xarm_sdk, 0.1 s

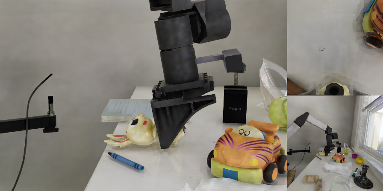R 428 92 19, 17 -7 -98, -34 -94 0, 74. Camera 234 -602 240, 21 95 -21, 98 -22 0
arm.set_servo_cartesian([427.9, 91.7, 18.5, 179.7, -10.8, -19.6])
arm.set_gripper_position(848)

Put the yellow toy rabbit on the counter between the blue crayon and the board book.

arm.set_servo_cartesian([425.8, 91.6, 52.3, 179.6, -10.5, -19.5])
arm.set_gripper_position(850)
